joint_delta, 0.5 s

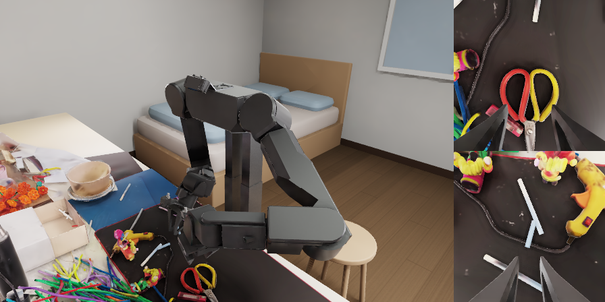R joints 9 -2 58 -113 32 -47 84, 235 19 51, 59 3 -81, 6 -100 0, 24. L joints 35 -53 -55 111 55 -55 -72, 272 200 78, -6 -25 -97, -97 23 0, 50. Camera 684 778 730, -61 -67 -41, -74 67 0

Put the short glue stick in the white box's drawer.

R506488491507497506492501 L516495479501490505519499
